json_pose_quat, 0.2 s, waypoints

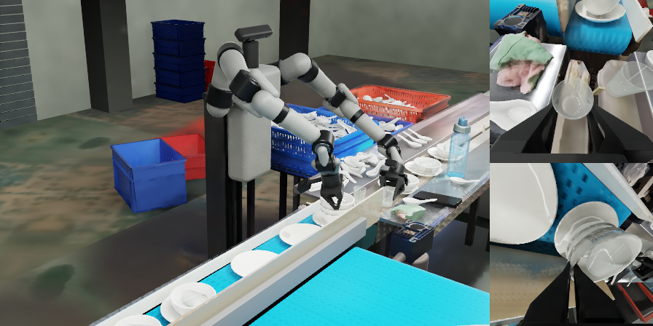R 451 -101 92, 8 29 -95, -41 88 24, 5. L 477 257 10, 10 -78 -61, -99 -12 0, 45. Base. Camera 1206 -1576 835, -57 75 -34, 80 61 0
{"right": {"position": [0.451, -0.101, 0.092], "rotation": [0.068, -0.202, 0.967, 0.137], "gripper": 0.005}, "left": {"position": [0.477, 0.257, 0.010], "rotation": [0.291, 0.672, -0.595, 0.331], "gripper": 0.045}, "base": [0.000, 0.000, 0.000]}

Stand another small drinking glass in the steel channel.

{"right": {"position": [0.452, -0.099, 0.090], "rotation": [0.069, -0.202, 0.966, 0.144], "gripper": 0.000}, "left": {"position": [0.476, 0.257, 0.006], "gripper": 0.043}}
